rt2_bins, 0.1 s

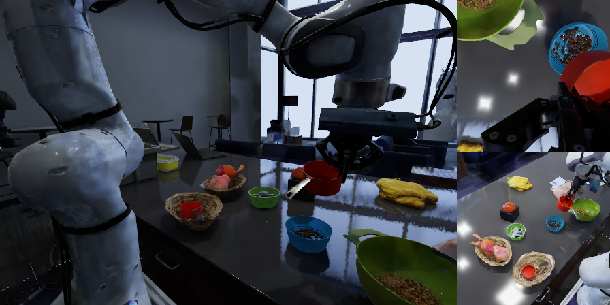R 394 -303 207, 24 14 -96, -25 96 7, 4. Camera -133 -422 370, 74 64 -21, 65 -76 -2

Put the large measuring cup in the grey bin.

0 128 140 129 129 128 127 255
